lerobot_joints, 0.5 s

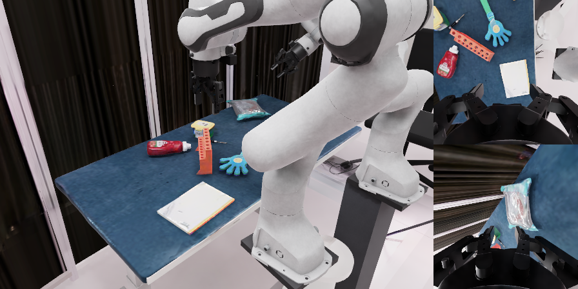R joints -7 35 -26 -93 67 101 -70, 665 -404 208, 31 70 -64, -42 -50 -76, 40. L joints 1 -42 0 -154 0 113 46, 327 257 310, 0 0 -100, -100 0 0, 85. Camera -463 809 735, 69 -52 -50, -60 -80 0
{"right_j1.pos": -7.1, "right_j2.pos": 35.1, "right_j3.pos": -25.9, "right_j4.pos": -93.2, "right_j5.pos": 67.0, "right_j6.pos": 101.3, "right_j7.pos": -69.9, "right_grip.pos": 47, "left_j1.pos": 1.0, "left_j2.pos": -41.5, "left_j3.pos": -0.1, "left_j4.pos": -154.2, "left_j5.pos": -0.2, "left_j6.pos": 112.9, "left_j7.pos": 46.1, "left_grip.pos": 100}

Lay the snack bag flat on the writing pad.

{"right_j1.pos": -15.2, "right_j2.pos": 50.8, "right_j3.pos": -20.3, "right_j4.pos": -76.9, "right_j5.pos": 72.7, "right_j6.pos": 96.5, "right_j7.pos": -77.4, "right_grip.pos": 47, "left_j1.pos": 1.0, "left_j2.pos": -41.5, "left_j3.pos": -0.1, "left_j4.pos": -154.2, "left_j5.pos": -0.2, "left_j6.pos": 112.9, "left_j7.pos": 46.1, "left_grip.pos": 100}
